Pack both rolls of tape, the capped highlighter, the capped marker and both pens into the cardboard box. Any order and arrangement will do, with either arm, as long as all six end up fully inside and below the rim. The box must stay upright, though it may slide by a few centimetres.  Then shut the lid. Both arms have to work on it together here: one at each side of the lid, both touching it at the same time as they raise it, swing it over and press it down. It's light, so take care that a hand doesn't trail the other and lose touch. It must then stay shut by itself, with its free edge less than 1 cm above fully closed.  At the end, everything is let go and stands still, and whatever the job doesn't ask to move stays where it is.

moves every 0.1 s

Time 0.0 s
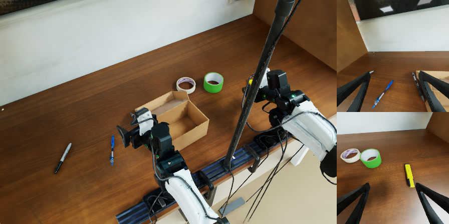C551 R596740478471551581594499535093 L469719416432505573574502568094

R503502504498500499460 L498500515496500496460
R507504508495500498460 L495500529492500492460
R508505510493499498476 L493503538487500487463
R505502510493496498494 L490493539490498487481
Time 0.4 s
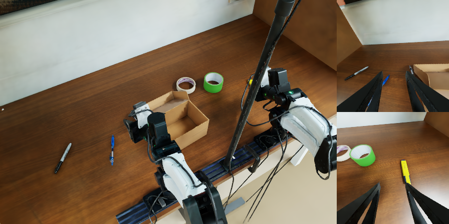C551 R600744480476558578596500529050 L469726425436525573576505565041

R500496508496494499500 L491484532496497491491
R499490510497494499500 L491488533496497490500
R500486514498494499500 L491493536494498488500
R500485514500495499500 L492493530496498490500
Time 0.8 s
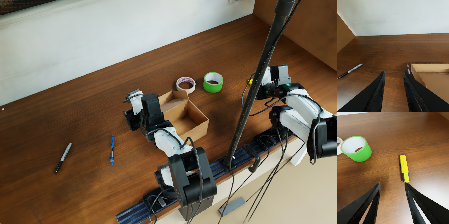C551 R602747482477567571595501531049 L467728434439543567575504566036

R500487513499495498500 L494497531496499489500
R502487515498496498500 L496502534494500487500
R504488518497497497500 L495506539491501484500
R505489519497497497500 L496509539490501483500
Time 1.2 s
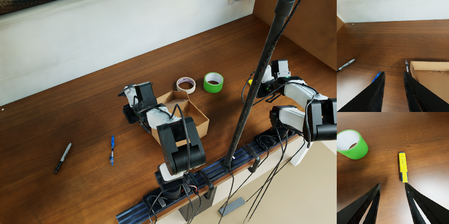C551 R604749484478574563595502532049 L466735442447563557575504566036

R505489518497497497500 L496508537491501483500
R505489519497497497500 L496509536491501482500
R505489519497497497500 L495509533491500482500
R505490518496498497500 L494510531491500482500
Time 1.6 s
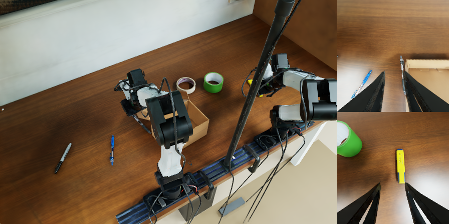C551 R606751486480581554595502532049 L466743449463583543577501564036

R505491516495498497500 L494510529491500482500
R505490516496498497500 L494510528491499482500
R506491516496499496500 L495509527490499482500
R506492516495499496500 L495509525490500483500
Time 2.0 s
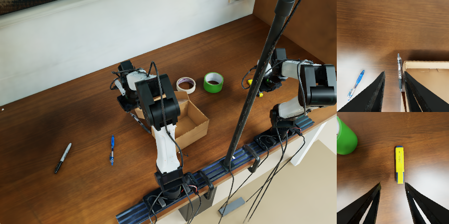C551 R607752488481587545594504533049 L466748454481595525577499564036

R506491514498499496500 L494503521496499489500
R506491514498499496500 L494503520496499488500
R506491513498500496500 L495502517493500487500
R506491514499500496500 L494503518496500489500
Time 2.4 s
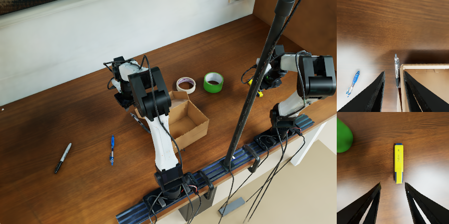C551 R608753489483591538594504533049 L466751457495599513576496565036

R506491514499500496500 L495504516495500489500
R505491513498499496500 L496503513494501489500
R505492513498499496500 L494504516495501489500
R505492513497499496500 L494505514493501487500
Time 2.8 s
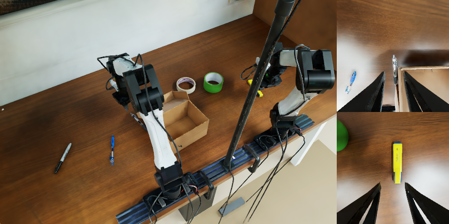C551 R609753490485594531594504533049 L466752458508600501575494566036

R505492513496499495500 L495505513490501485500
R505492513496499496500 L494505514492501486500
R505493514498499496500 L494506514495501489500
R503493513501499497500 L495504512500501493500
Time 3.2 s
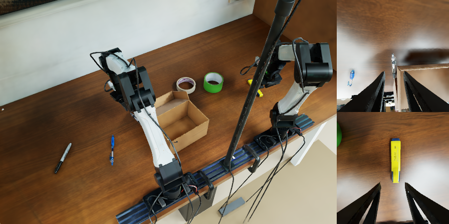C551 R610754491487596524595504532049 L466754460522597486574493567036

R503492511502499498500 L495502511503500497500
R502491510503499498500 L496500507503500498500
R501491511503499498500 L496500505
R501491511503499498500 L496501505
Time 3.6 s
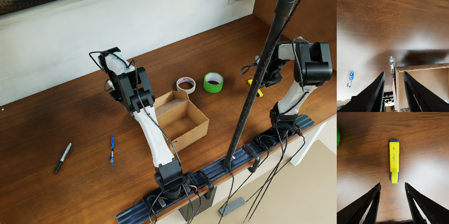C551 R610753492489596524595503532049 L466753461523596488574491566036

R501493508 L496502504
R500497504 L497502503
L498501502
hold
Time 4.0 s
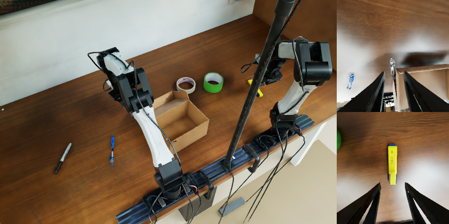C551 R611752493489596525594502533049 L465754462524596489574489567036

hold
hold
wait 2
L500509500498500500492
L500518499495499500492
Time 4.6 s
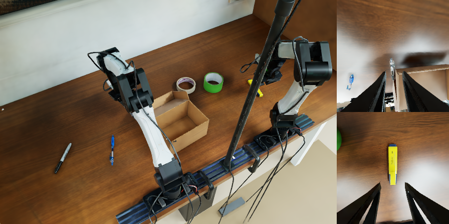C551 R611752493489596526594502533049 L465755462524596488574489566030

L501525498493499500500
L502527497492499500500
L502522497493500500500
L502517497494500501500
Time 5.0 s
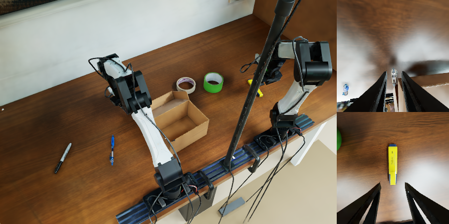C551 R611752493489596526594502533049 L465763461528594482573491567029

L501511498496500501500
L501507499497500501500
L501504500498500502500
L501504500
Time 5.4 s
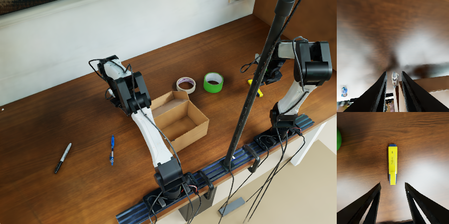C551 R611752493489596526594502533049 L465765461529594480573492568029

L501504499498500502500
L501504499498500502500
L501504499
L501504499
L500503499498499502471
L500503499498500502471
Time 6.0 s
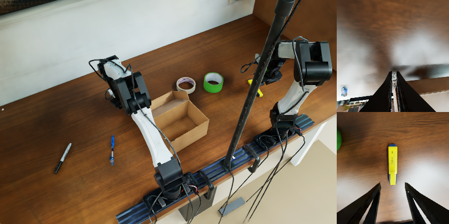C551 R611752493489596525594502533049 L465765461528594480573493568009

L501502500499500501491
L501502500499500501492
L501502499499501500492
L497502498
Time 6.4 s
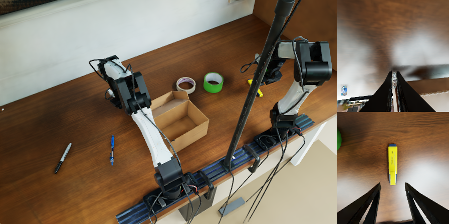C551 R611752493489596525594502533049 L465765461528594479572494569009

L493501496
L484501491500502501492
L477500487501503501492
L469500481501505502492
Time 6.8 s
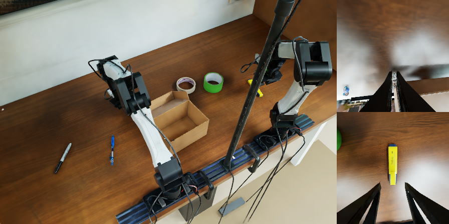C551 R611752493489596525594502533049 L464765460528594479573493568009

L463500475501506502492
L470500478501506502492
L476500481500506502492
L482500485499505502492
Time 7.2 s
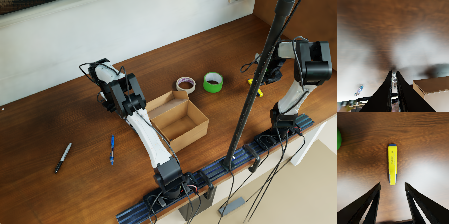C551 R611752493489596525594502533049 L457765456527594480575492566009

L486500487499504502492
L489500490499503502492
L492500491499503501492
L492500491499503501528
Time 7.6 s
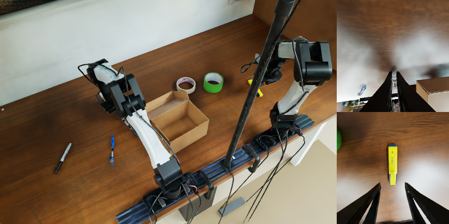C551 R611752493489596525594502533049 L456765455527594480576492565013

L492500491499502502528
L491500491499502502518
L492501491
L492501491
L492501491
L493495489500502502500
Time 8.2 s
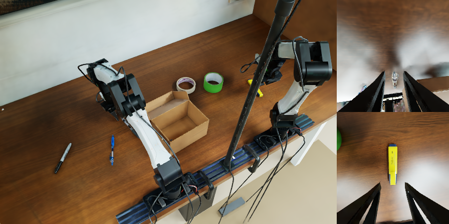C551 R611752493489596525594502533049 L455765455527594480576492564035

L495489487500502503500
L499480481503501506500
L503470478507501508500
L508466475509500510500
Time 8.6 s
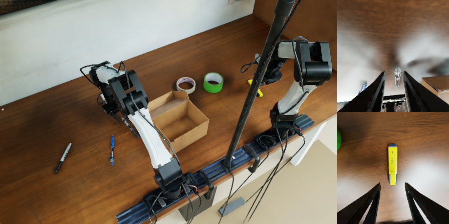C551 R611752493489596525594502533049 L457764450521596482577495563035

L510462476512500511500
L511467477512499511500
L513474476511499510500
L514481477510499510500
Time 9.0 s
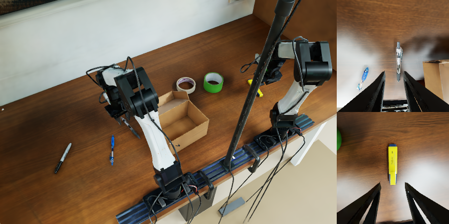C551 R611752493489596525594502533049 L461758443510599494578496563035

L514484478510499510500
L509485486508499507500
L509485488508499507500
L509488490509500508500
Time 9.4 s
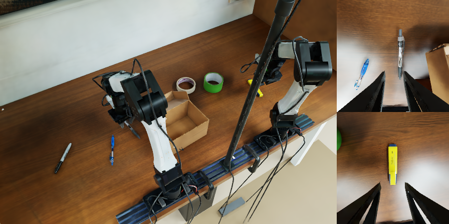C551 R611752493489596525594502533049 L463757438502600503577497564035

L509488489507500507500
L507487491507500507500
L506488493508500507500
L507489492508500507500
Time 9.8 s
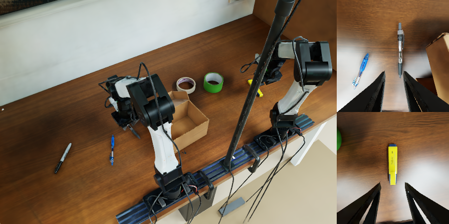C551 R611752493489596525594502533049 L465756436496600508577498564035

L507489492509500508500
L506489492510499510500
L506490492509499509500
L505490493507499507500
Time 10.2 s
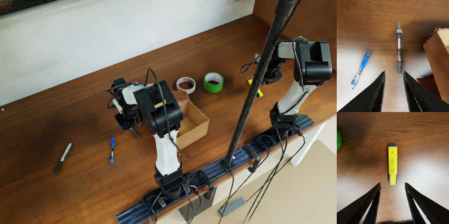C551 R611752493489596525594502533049 L467755434486597518577499564035

L503492495505500505500
L502493497503500503500
L501493498503500502500
L501492499503500502500
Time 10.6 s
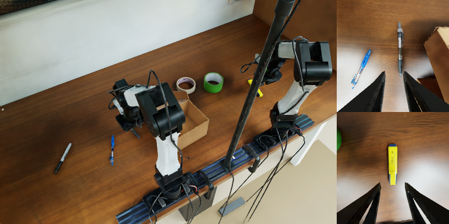C551 R611752493489596525594502533049 L467755433484597519577500564035

L502493499503500502500
L501494500
L501497500
hold
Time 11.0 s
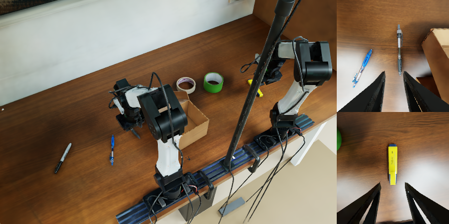C551 R611752493489596525594502533049 L467753433483596521577500564035

hold
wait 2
L500504511503499495500
L501509523506498490500
L499523527506498490500
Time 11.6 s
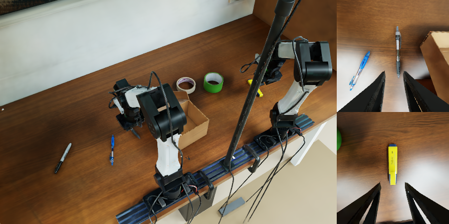C551 R611752493489596525594502533049 L467754434483596523576498565035

L496533528506499490500
L496525520504499493500
L497520512502499494500
L495517510501499496500
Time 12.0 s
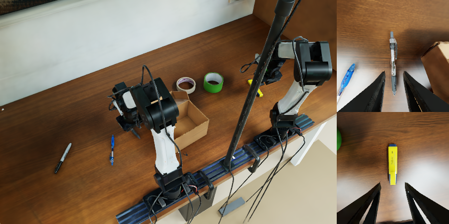C551 R611752493489596525594502533049 L467763441488595527576491565035

L496514507501499496500
L497509504500499496500
L497504504501499497500
L496503504501499497500
L496503504501499497500
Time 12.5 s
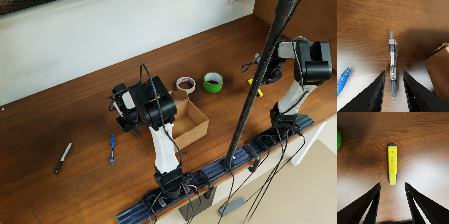C551 R611752493489596525594502533049 L467766442489596527575490565035

L496503503501499497500
L497501504501500498465
L498501504501500499465
L499500503500500499488
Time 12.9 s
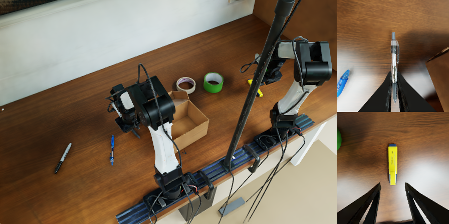C551 R611752493489596525594502533049 L466766442491596528574488566010

L500500502500501500490
L500500501500500500490
L500500499500500500490
L500493500
L500485501
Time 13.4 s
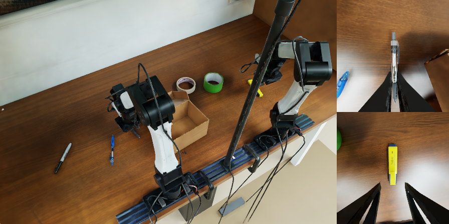C551 R611752493489596525594502533049 L466766443491596528574488566010

L500467501500507500490
L499450502501514501490
L500433503504520503490
L501425503507524505490
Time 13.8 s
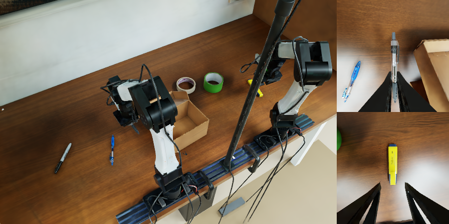C551 R611752493489596525594502533049 L467756440498597522579488560010

L505427499507525505490
L508431495506526504490
L513437491506526504490
L517441489506527504490
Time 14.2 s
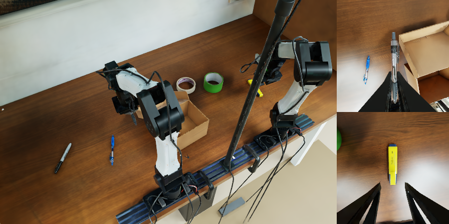C551 R611752493489596525594502533049 L470735438503597524591487540010

L525453485506526503490
L530464484506525503490
L527477487505520503490
L533488489504521502490
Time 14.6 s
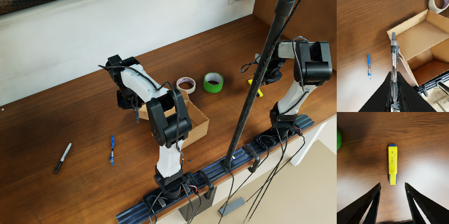C551 R611752493489596525594502533049 L476723433507596527597488520010

L541499487502522501490
L535504486500518500490
L535507488499518500490
L538510491499520500490
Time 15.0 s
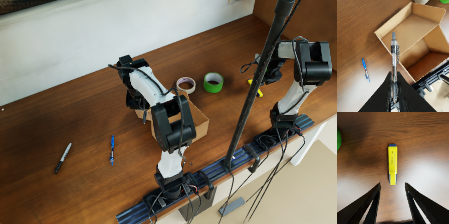C551 R611752493489596525594502533049 L486723431511596527599489499010

L543513492499523500490
L542513494500524500490
L538512496501524500490
L536512497501524500490
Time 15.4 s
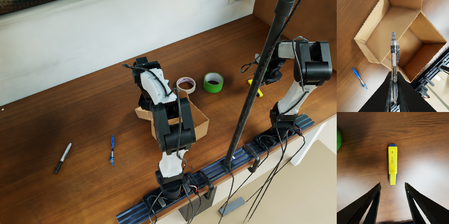C551 R611752493489596525594502533049 L498727431517596522596488476010

L533511497501524500490
L531512497501525500490
L528513497500525500490
L526514496499525500490
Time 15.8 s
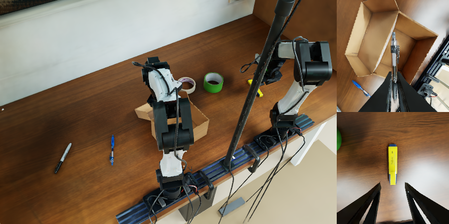C551 R611752493489596525594502533049 L506729432521596520588490455010

L519512495499518500490
L517511495499518500490
L516511495499518500490
L515511495499517499490
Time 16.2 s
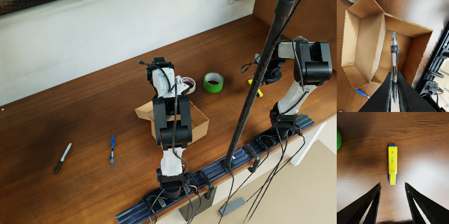C551 R611752493489596525594502533049 L510731433523596516580490441010

L513509495500518499490
L513507495500520499490
L513507495500518499490
L513506496500516499490
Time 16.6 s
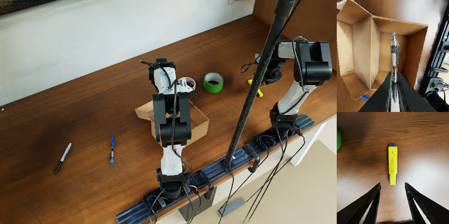C551 R611752493489596525594502533049 L512733433526596512570490430010

L513504497500514499490
L512504497500512500490
L510502498500509500490
L507500498501506499490
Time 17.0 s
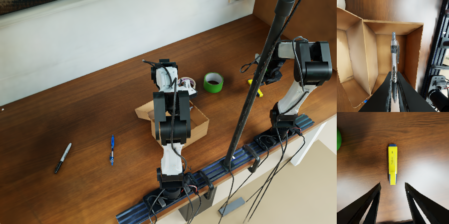C551 R611752493489596525594502533049 L514734432527596509564490424010

L505499498501504499490
L505499498500504499490
L505499498500503499490
L505499498501503499490
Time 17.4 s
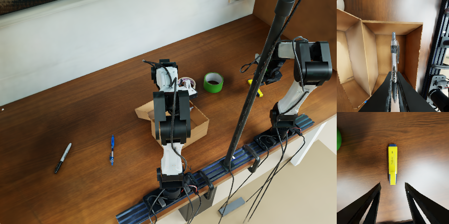C551 R611752493489596525594502533049 L514735432527596509563490423010

L504499498
L503499498
L502499498
L501499498
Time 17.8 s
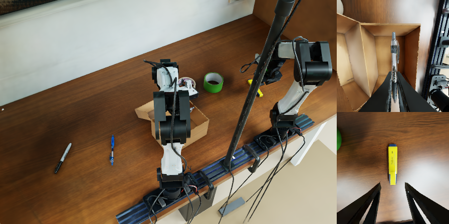C551 R611752493489596525594502533049 L515735432528596509561489422010

hold
hold
hold
hold
hold
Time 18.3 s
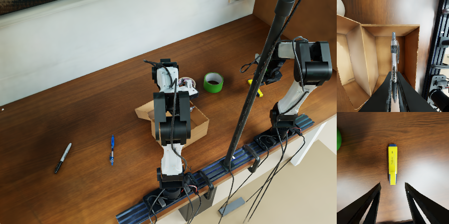C551 R611752493489596525594502533049 L515734432528596510561490422010

L500502498
L500502498
hold
hold
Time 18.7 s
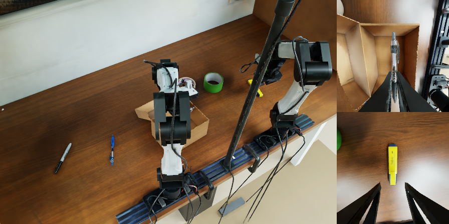C551 R611752493489596525594502533049 L515734432528596509561490422010

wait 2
R499504503 L502510499
R498508507 L503520497
R496514512500499501500 L504531495499499501490
R495518515 L504537494
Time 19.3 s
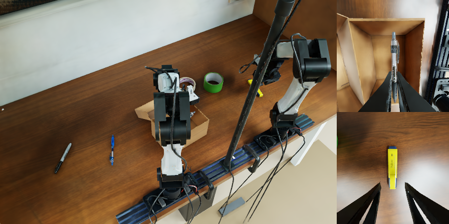C551 R610755496489596525594502534049 L516742431528595510560491421010

R495521515 L502540494498498501490
R495521514500499500500 L501542494497498501490
R496519511 L500543495496498501490
R497518508 L500545495495498501490
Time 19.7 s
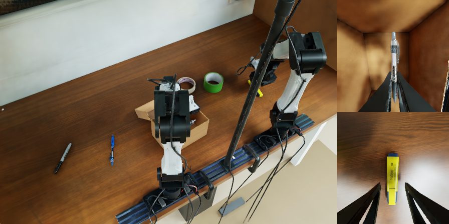C551 R609762501489596525593502535049 L517754431528595512560492420010

R498514505 L500536496495498501490
R498511502 L500528496496498501490
R499507500 L499517498497498501490
R499505498 L498510498497498501490
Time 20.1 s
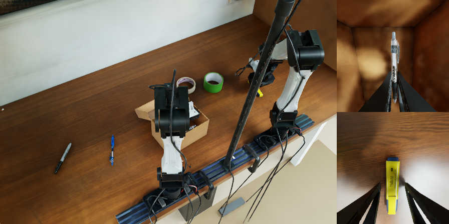C551 R608765502489596525593502536049 L518761430529595511560491421010

R499503498 L498507499497498501490
R499503498 L498506499497498501490
R500503498 L498506499497498501490
R500503498 L498506499497498501490
R500503497499501500460 L498505500498498501514
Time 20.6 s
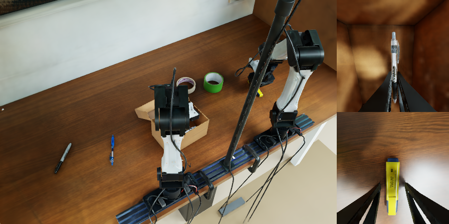C551 R608765502488596526594502535038 L518762429529595509561489421011

R500503497499500500460 L498502501499499501513
R500503497499500500473 L498501502500499501510
R501503497499500500478 L498500502
R501503497499500500478 L499500502
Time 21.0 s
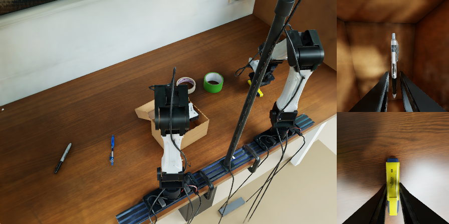C551 R608765503488596526594502535024 L517763429528596508562489422022

R501503497499500500478 L499499502
R500496497 L500492504
R499490498 L500486506
R493476495500495500490 L499467509
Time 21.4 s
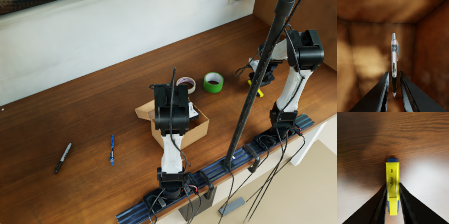C551 R608765501488596524594503535023 L517761429528596506562487422022

R487462494501491500490 L499450511
R478457497505488500490 L497443513505498500500
R473456504510487500490 L494442515508496501500
R471461499509487500490 L493446511506495501500
